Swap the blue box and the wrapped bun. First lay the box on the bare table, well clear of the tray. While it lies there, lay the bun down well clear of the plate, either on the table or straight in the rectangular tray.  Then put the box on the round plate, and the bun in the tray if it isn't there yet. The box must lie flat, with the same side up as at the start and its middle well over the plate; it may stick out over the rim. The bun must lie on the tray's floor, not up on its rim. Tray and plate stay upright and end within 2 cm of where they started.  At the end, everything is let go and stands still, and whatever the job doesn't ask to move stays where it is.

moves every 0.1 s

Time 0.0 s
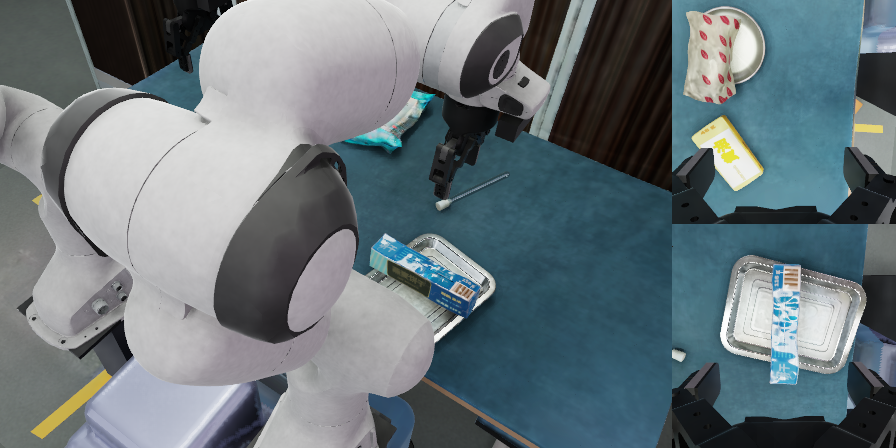C549 R548657408498600498445497417085e482570312 L445654480499600499443499418085e378570383

R499512500
R497524500
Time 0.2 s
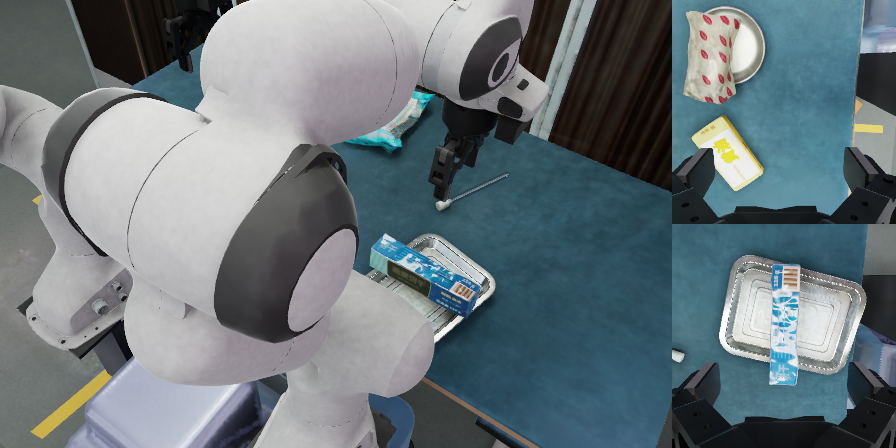C549 R548660407498600497445497417085e483570312 L445654480499600499443499418085e378570383

R496534501501501499500
R497534502
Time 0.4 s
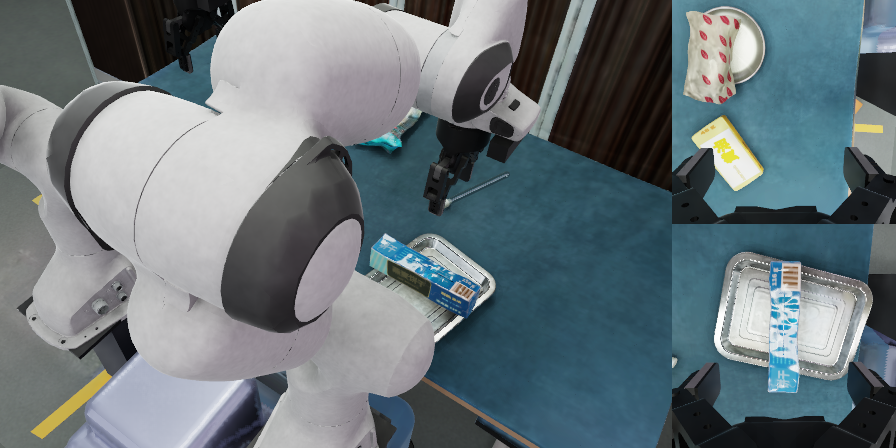C549 R547667407499600498444498417085e483569314 L445654480499600499443499418085e378570383

R497533501
R497534501
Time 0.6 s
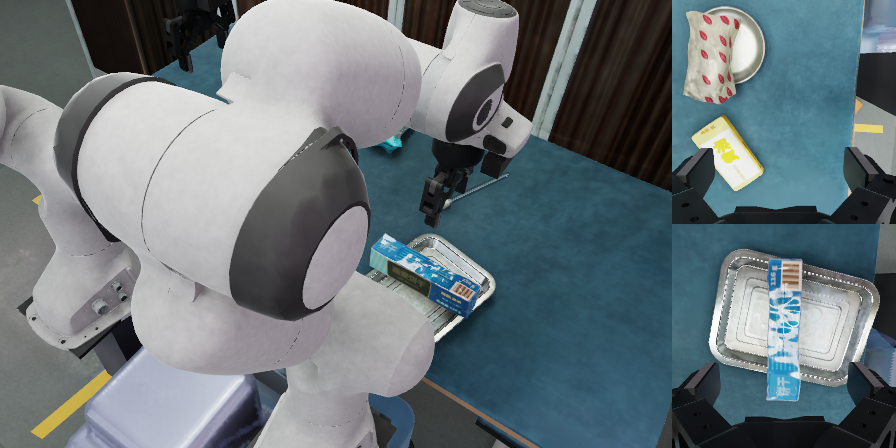C549 R546674407499600498444498417085e485568315 L445654480499600499443499418085e378570383

R496534502501501500500
R496533502
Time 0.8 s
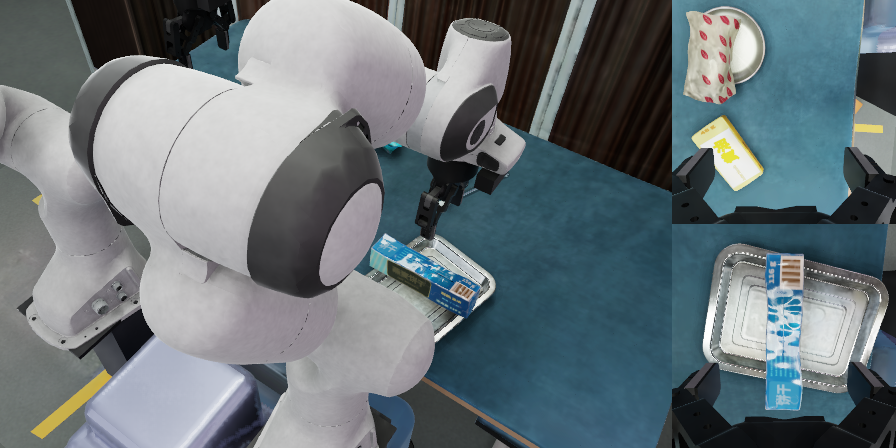C549 R545681407499600499443498418085e487567319 L445654480499600499443499418085e378570383

R497531501501501499500
R497528501
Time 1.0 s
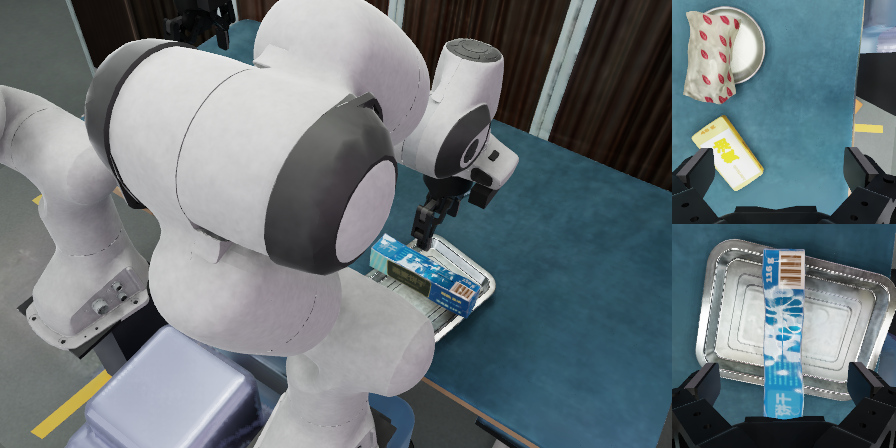C549 R545687407499600499443499418085e489565322 L445654480499600499443499418085e378570383

R498520501
R498516501
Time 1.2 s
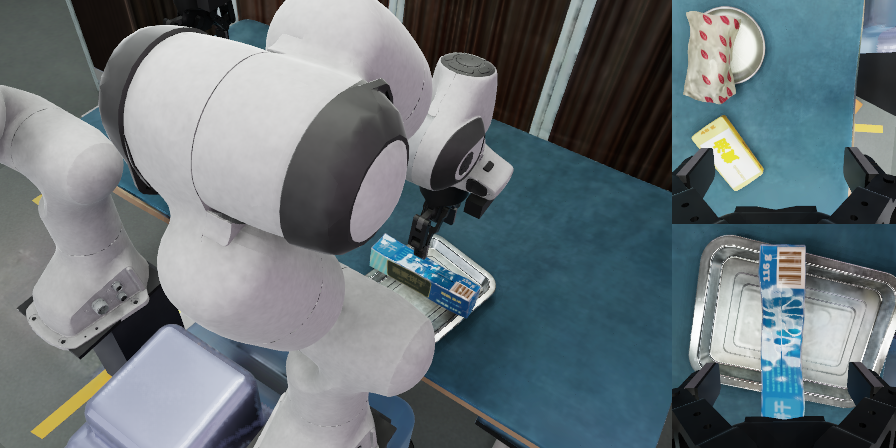C549 R544691407499600499443499418085e491564324 L445654480499600499443499418085e378570383

R499513502
R498514501501501500500
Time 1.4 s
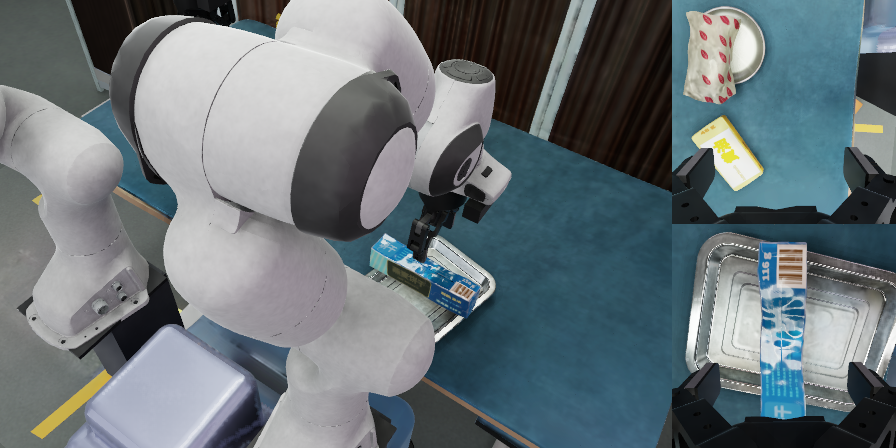C549 R544694407499600499442499418085e492564326 L445654480499600499443499418085e378570383

R498511501
R499508500
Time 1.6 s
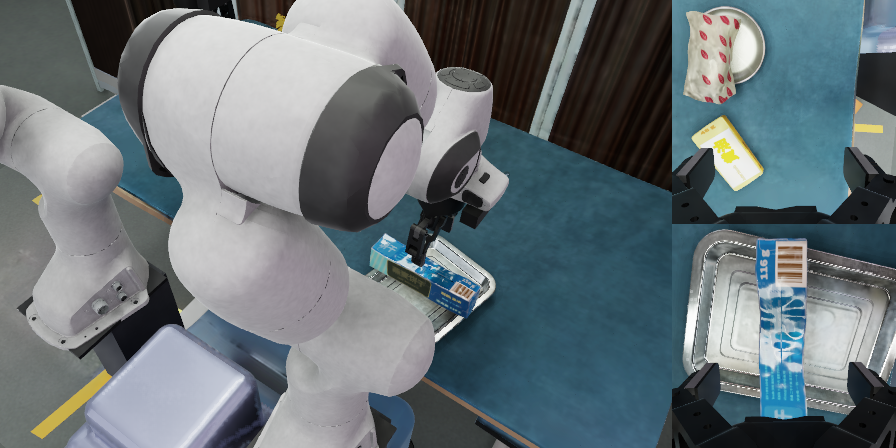C549 R544696407500600500442500419085e493563328 L445654480499600499443499418085e378570383

R499505501
R500506501
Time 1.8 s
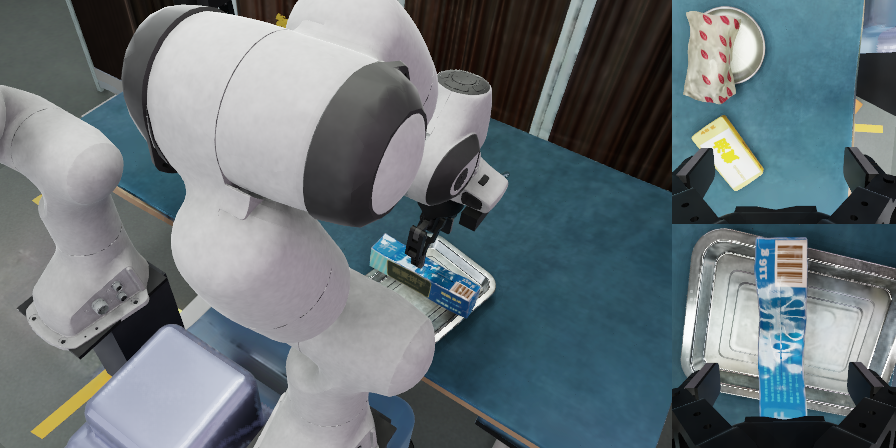C549 R544697407500600500442500419085e493563329 L445654480499600499443499418085e378570383

R499507501
R499509501
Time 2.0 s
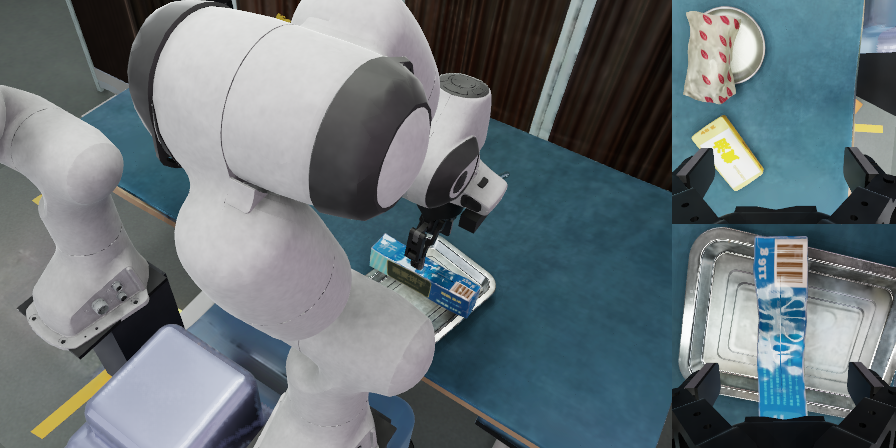C549 R544698407499600500442500419085e494563330 L445654480499600499443499418085e378570383

R499506501
R499503501
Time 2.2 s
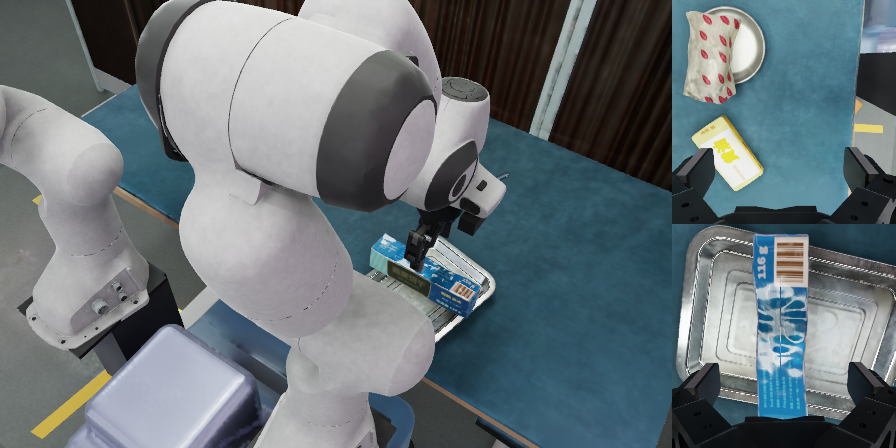C549 R544700407499600500442500419085e495563331 L445654480499600499443499418085e378570383

hold
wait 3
R499511501
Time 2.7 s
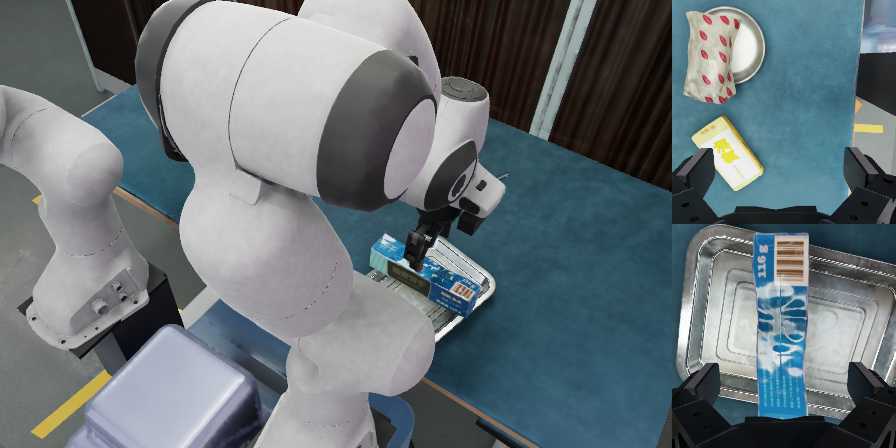C549 R543700408500600500442500419085e496563332 L445654480499600499443499418085e378570383

R499521501
R499529501
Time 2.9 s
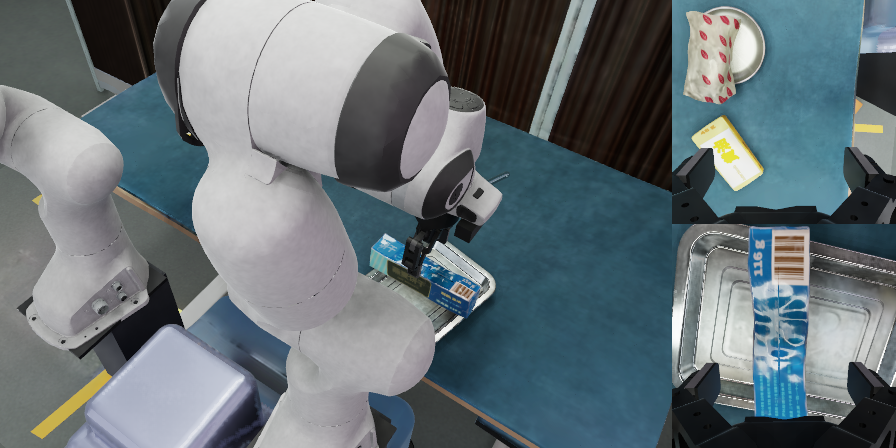C549 R543705407499600500442500419085e499562337 L445654480499600499443499418085e378570383

R500525502
R500518502
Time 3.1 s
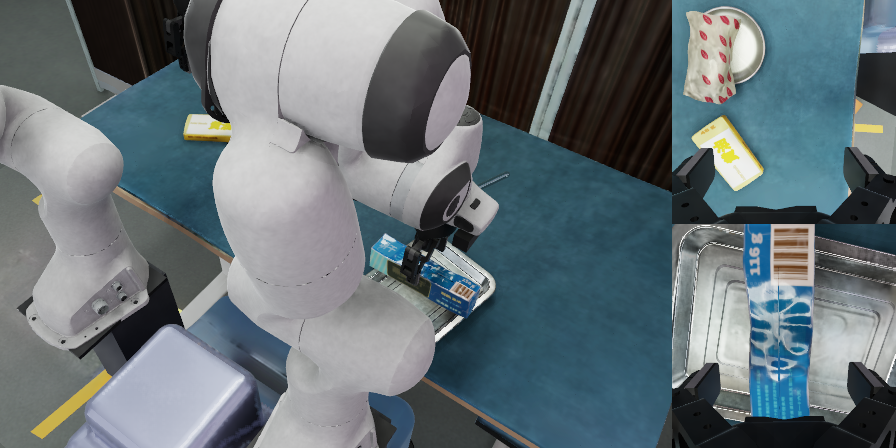C549 R543710408499600500442500419085e503562343 L445654480499600499443499418085e378570383

R500514501
R501512501
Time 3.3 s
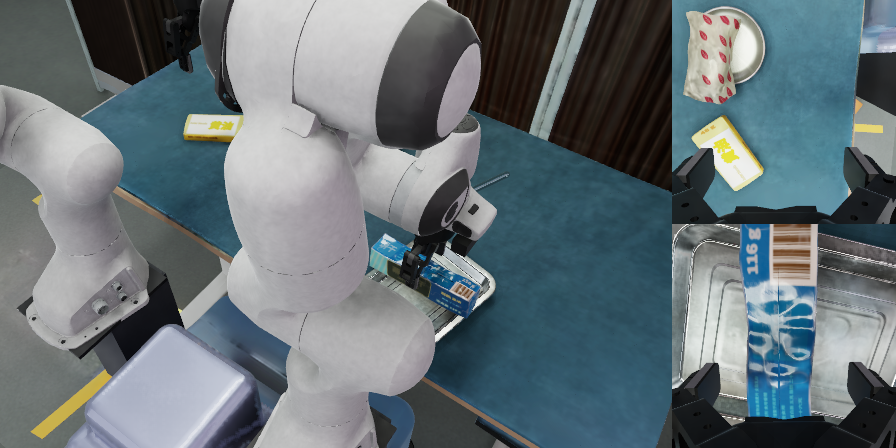C549 R543713408500600500442500419085e505562346 L445654480499600499443499418085e378570383

R501511501
R501509501
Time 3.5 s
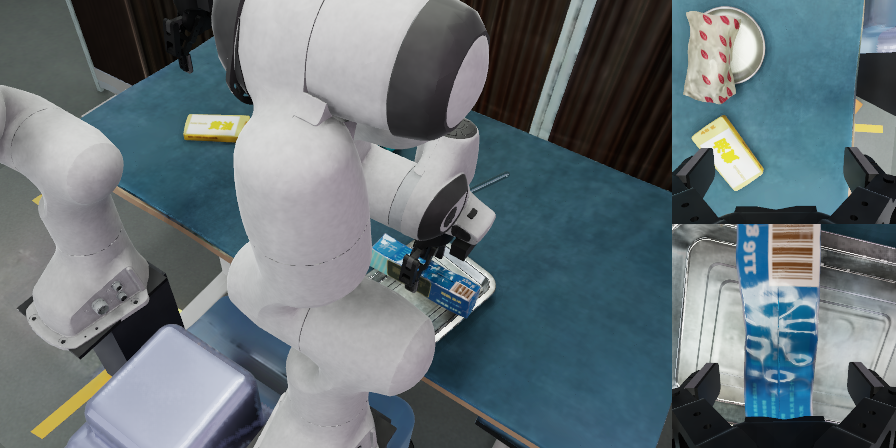C549 R543715408500600500442500419085e506562349 L445654480499600499443499418085e378570383

R501507501
R501504501
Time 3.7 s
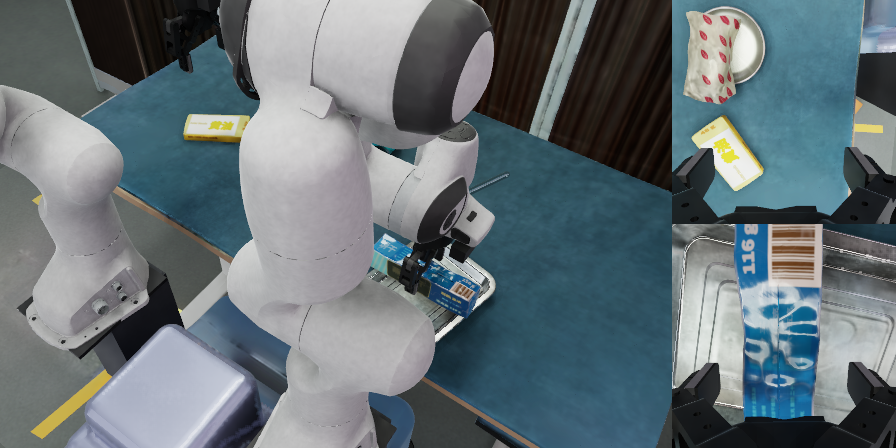C549 R543716408500600500442500419085e508563351 L445654480499600499443499418085e378570383

R501504501
R501506501
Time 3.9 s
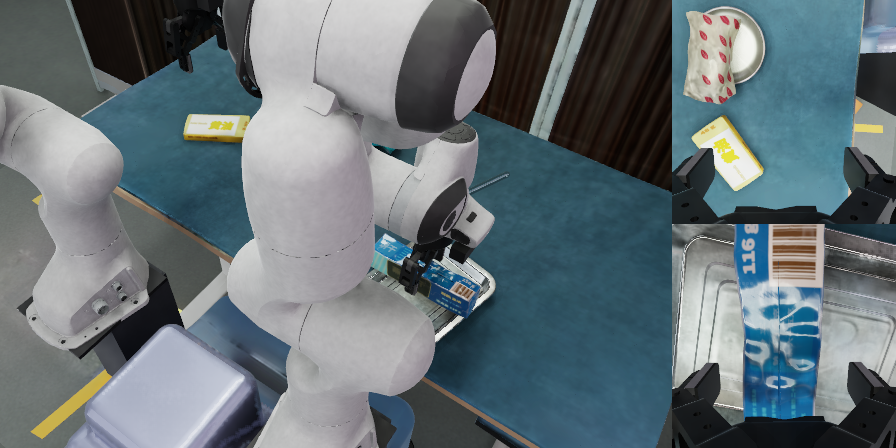C549 R543717408500600500442500419085e508563352 L445654480499600499443499418085e378570383

R500508500
R500505501500501500460
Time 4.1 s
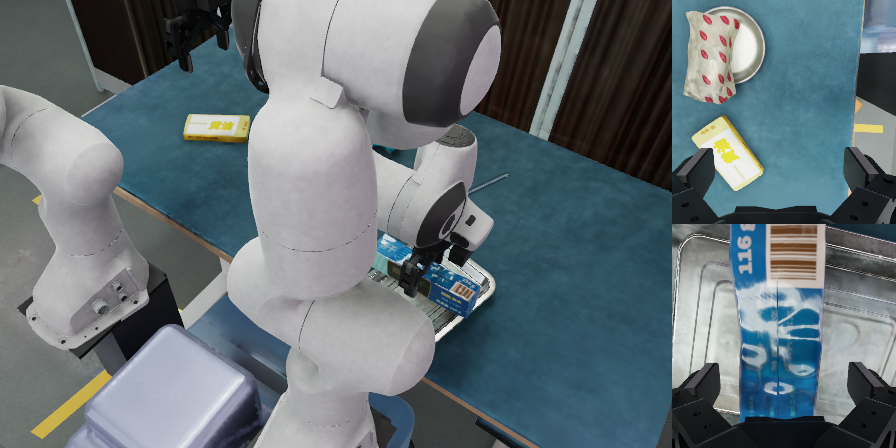C549 R543719408500600500442500419083e509563354 L445654480499600499443499418085e378570383

R501501501500501499460
R501499501500500500460
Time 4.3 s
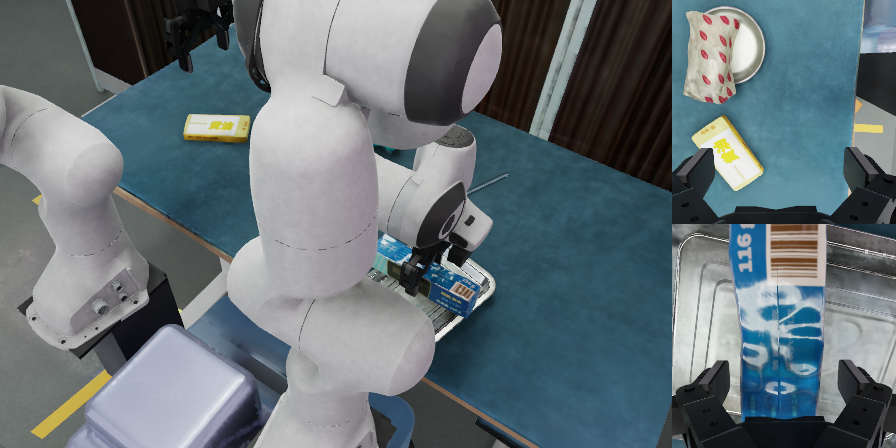C549 R543719408500600500441500419068e510563354 L445654480499600499443499418085e378570383

R501500500500499500460
R501500499500500500460
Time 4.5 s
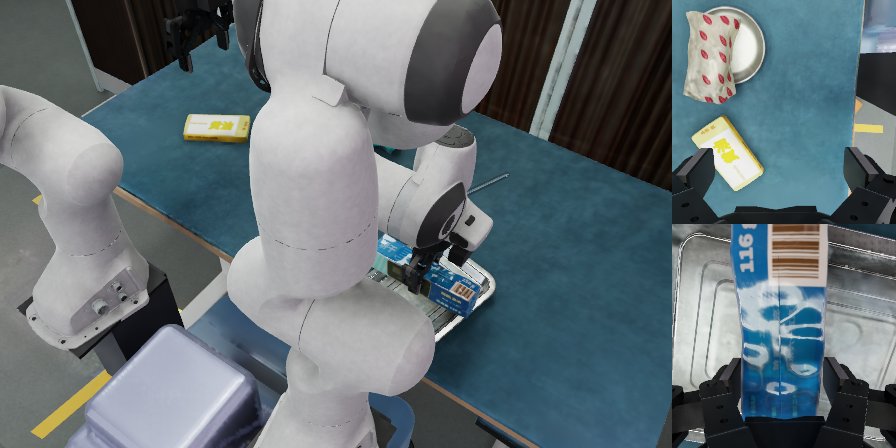C549 R543719408500600500441500419048e510563354 L445654480499600499443499418085e378570383

R501500500500500500460
R501500500500500500460
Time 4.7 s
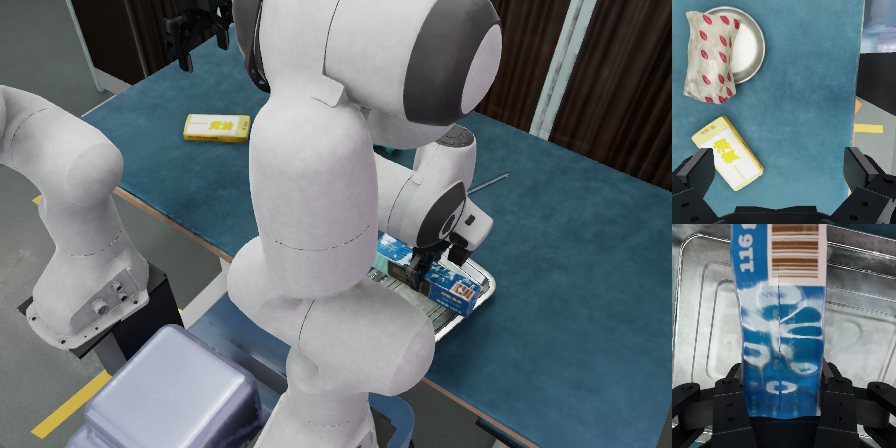C549 R543718408500600500441500419038e510563354 L445654480499600499443499418085e378570383

R500501499499500500461
R500501499499500500462
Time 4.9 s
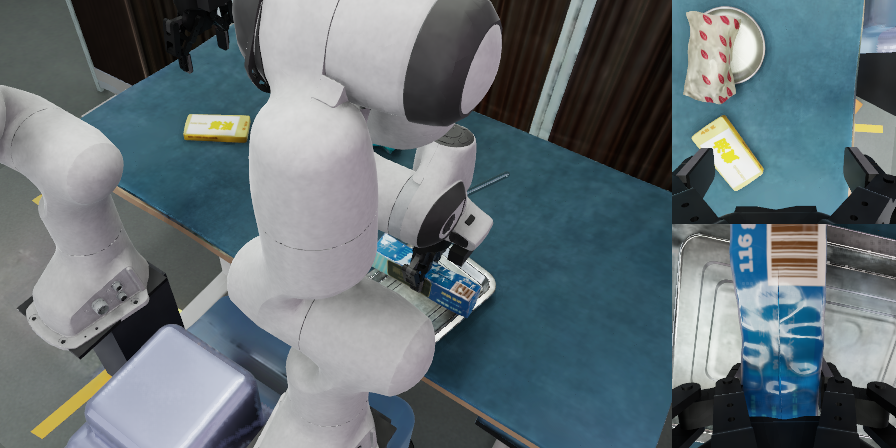C549 R543718408500600500441500419038e510563354 L445654480499600499443499418085e378570383

R500501499500500500462
hold
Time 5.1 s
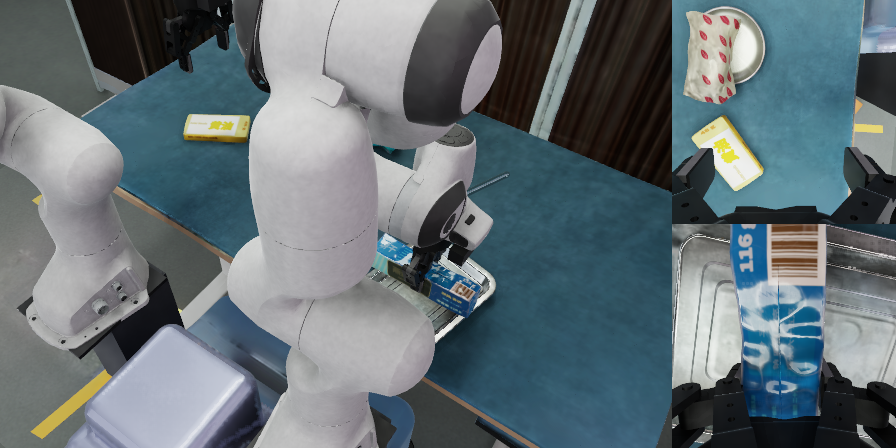C549 R543718408500600500441500419038e510563354 L445654480499600499443499418085e378570383

hold
hold
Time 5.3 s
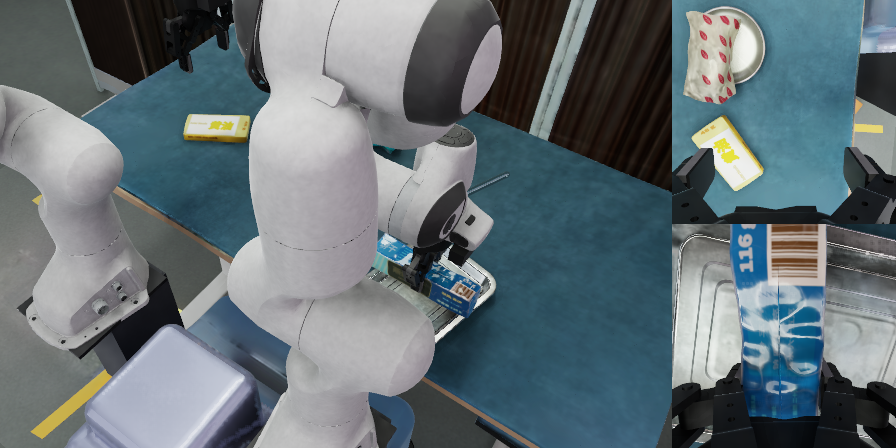C549 R543718408500600500441500419038e509563354 L445654480499600499443499418085e378570383

hold
R499488500
R498475501
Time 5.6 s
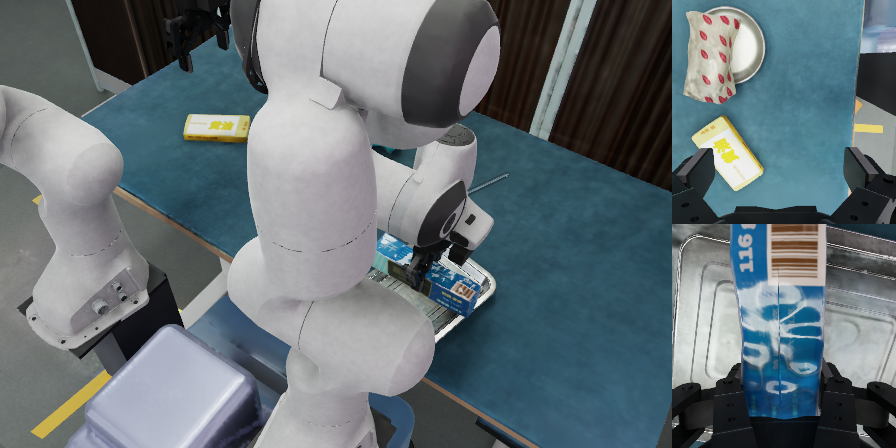C549 R543716408500600500441500419038e508563351 L445654480499600499443499418085e378570383

R495466507
R490469511
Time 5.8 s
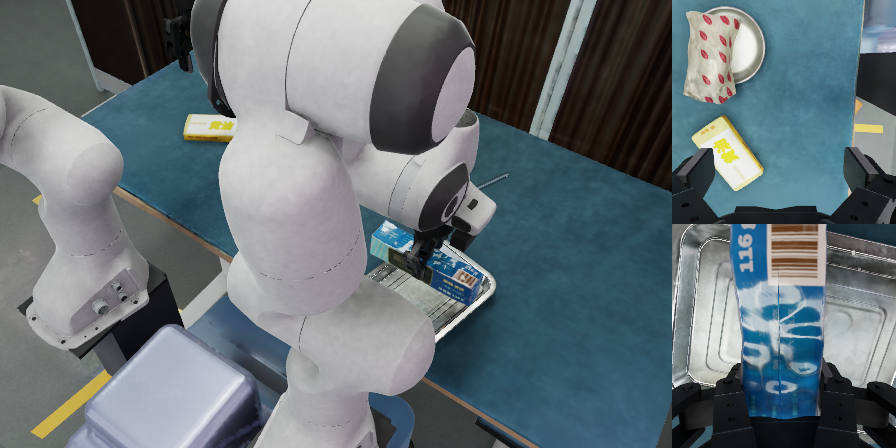C549 R542709409500600501442501419038e502562343 L445654480499600499443499418085e378570383

R492486508
R498496503
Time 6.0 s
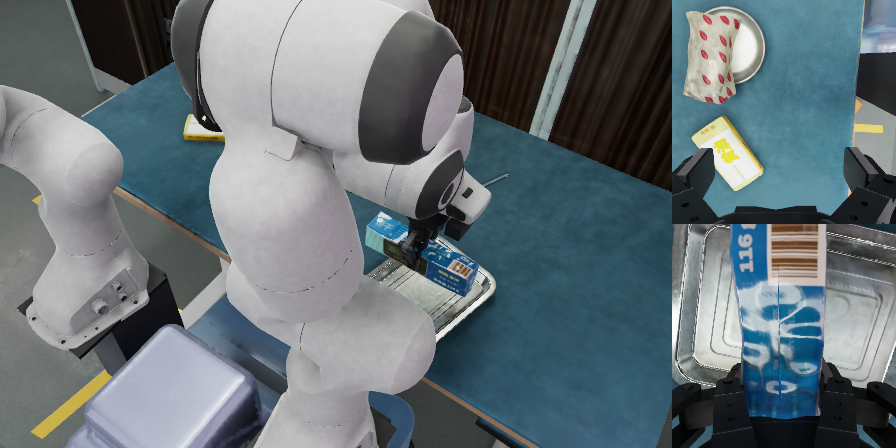C549 R541707411500600500441500419038e500562341 L445654480499600499443499418085e378570383

hold
hold
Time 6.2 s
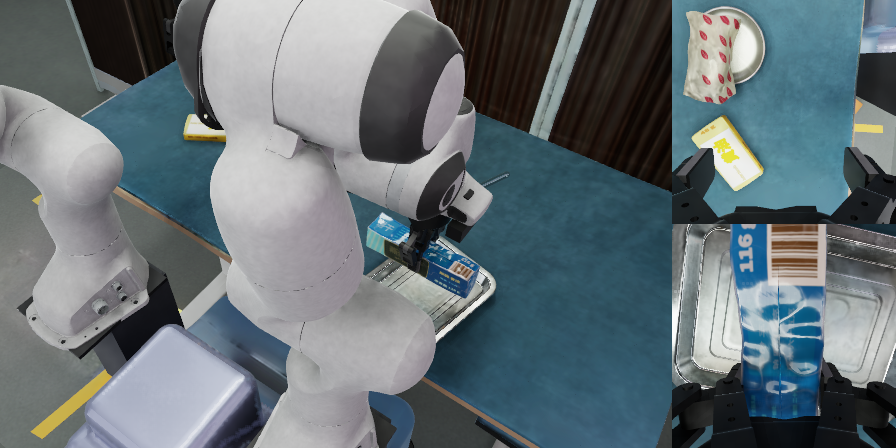C549 R541707411500600500441500419038e501562341 L445654480499600499443499418085e378570383

R500499502
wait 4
R492500510499493500490
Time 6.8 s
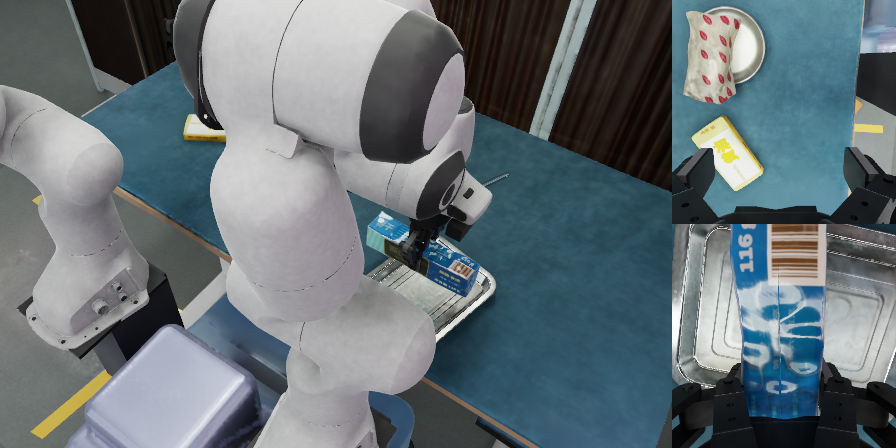C549 R541707411500600500443500418038e501562341 L445654480499600499443499418085e378570383

R484500520500486500490
R479500528500484500490
